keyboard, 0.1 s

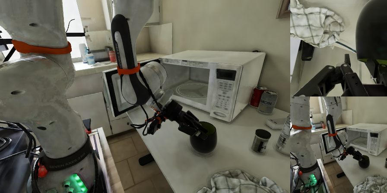R 186 352 402, 74 51 -43, 42 14 90, 35. Camera 468, -4 42 91, 100 9 0

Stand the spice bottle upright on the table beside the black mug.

> a1 r13 w3 x1
